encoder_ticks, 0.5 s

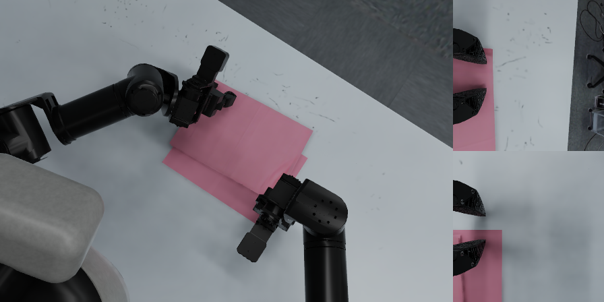R joints -39 -46 51 -91 43 -58 81, 371 -230 12, 0 0 -100, -3 100 0, 35. L joints -34 10 -37 -79 72 45 60, 572 55 13, 58 2 -82, 6 -100 2, 36. Camera 170 -241 1215, 22 16 -96, 58 -82 0
1599,1521,2626,1010,2538,1389,2967,35,1658,2166,1628,1153,2869,2559,2731,36

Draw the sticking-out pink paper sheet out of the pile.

1599,1521,2626,1010,2538,1389,2967,35,1654,2161,1620,1159,2862,2560,2743,35
